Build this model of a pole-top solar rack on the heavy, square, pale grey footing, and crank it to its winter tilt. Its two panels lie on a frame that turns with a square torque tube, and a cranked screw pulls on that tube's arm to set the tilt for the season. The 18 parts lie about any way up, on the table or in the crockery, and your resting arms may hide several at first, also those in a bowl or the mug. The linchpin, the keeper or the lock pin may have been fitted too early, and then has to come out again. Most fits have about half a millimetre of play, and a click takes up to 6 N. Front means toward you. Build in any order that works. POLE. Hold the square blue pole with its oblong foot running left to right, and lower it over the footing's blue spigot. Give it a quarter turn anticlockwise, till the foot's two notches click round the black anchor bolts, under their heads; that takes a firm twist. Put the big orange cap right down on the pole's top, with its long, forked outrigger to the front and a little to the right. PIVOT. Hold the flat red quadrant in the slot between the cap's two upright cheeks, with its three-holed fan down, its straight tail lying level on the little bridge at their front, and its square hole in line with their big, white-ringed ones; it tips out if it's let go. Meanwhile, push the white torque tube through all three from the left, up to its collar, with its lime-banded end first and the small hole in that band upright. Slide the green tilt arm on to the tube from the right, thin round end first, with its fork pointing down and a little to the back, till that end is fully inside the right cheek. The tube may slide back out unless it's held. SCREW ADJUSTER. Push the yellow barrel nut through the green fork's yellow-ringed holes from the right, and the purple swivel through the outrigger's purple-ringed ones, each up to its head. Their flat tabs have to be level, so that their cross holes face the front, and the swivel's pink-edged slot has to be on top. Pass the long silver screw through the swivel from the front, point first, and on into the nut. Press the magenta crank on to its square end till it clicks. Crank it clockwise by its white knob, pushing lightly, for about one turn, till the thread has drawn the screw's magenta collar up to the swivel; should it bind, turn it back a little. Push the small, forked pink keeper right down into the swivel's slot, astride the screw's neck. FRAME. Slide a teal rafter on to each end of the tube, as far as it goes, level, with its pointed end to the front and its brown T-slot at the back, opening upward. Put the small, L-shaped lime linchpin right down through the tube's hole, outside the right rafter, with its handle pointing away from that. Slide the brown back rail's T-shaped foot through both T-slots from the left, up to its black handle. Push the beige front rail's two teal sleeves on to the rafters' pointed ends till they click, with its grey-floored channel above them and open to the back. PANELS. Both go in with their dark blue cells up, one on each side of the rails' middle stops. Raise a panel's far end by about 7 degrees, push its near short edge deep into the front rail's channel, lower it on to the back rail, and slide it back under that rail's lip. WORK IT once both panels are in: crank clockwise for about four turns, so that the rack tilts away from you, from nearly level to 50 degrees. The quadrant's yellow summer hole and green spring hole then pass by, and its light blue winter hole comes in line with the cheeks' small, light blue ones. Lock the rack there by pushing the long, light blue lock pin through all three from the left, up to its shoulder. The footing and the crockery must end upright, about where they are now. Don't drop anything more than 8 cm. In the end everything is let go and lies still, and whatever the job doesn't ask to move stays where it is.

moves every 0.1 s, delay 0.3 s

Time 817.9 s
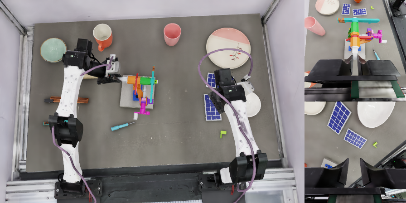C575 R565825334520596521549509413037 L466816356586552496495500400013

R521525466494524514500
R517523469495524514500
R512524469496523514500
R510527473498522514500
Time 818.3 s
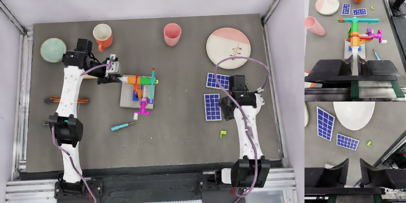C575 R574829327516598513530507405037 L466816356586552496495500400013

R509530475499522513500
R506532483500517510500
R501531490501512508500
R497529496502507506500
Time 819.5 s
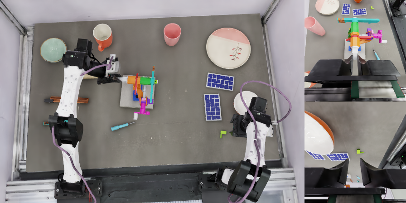C575 R584846314505600505491506401037 L466816357586552496495500400013

R492514490495500505500
R492512491496500505500
R493511491496500505500
R493510492496500505500
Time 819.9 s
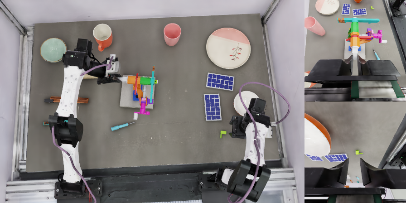C575 R584848313505600504490504401037 L466816357586552496495500400013

R492510491496500505500
R492510491496500505500
R493509492497500504500
R495505495498500503500
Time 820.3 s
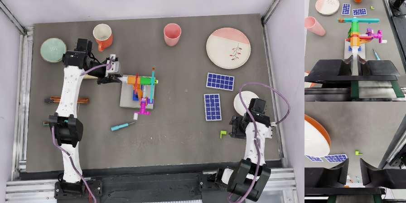C575 R584849312504600503490503401037 L466816357586552496495500400013

R498502499
hold
hold
hold
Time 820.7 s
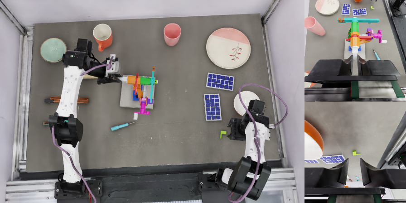C575 R582851310501600500490500400037 L466816357586552496495500400013

hold
R501503502501498499500
R502507504502496499500
R502512504502495499500
R501515503501495499500
R501515502501496499500
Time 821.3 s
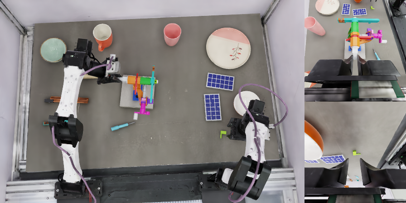C575 R582852311501600501490501400037 L466816356586552496495500400013

R501514502501497499500
R501513502501497499500
R501512502
R501510502
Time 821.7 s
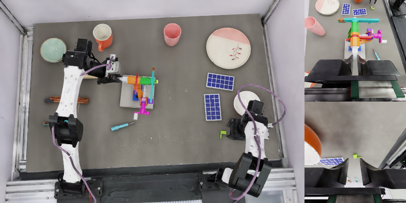C575 R582856311501600501493501400037 L466816356586552496495500400013

R500509501
R500509499
R499510497499498500500
R499508497
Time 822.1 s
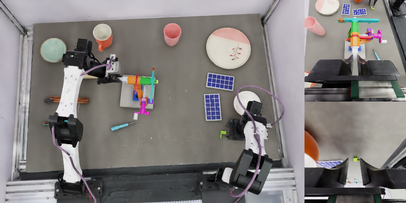C575 R583859312501600501493501400037 L466816356586552496495500400013

R499505499
R500502499
hold
hold
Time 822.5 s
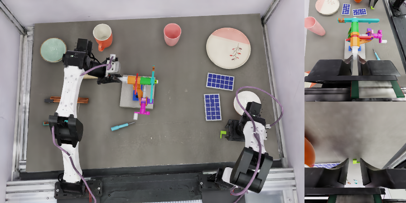C575 R582861311500600500494500400037 L466816356586552496495500400013

hold
R499500499500499500463
R499500499500499500463
R500500500500500500476
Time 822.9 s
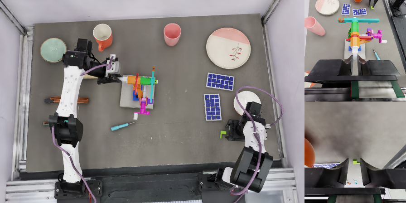C575 R582862311500600501494501400037 L466816356586552496495500400013

R501500501501500499488
R501500501501500499488
R500500501501500499488
R501500501
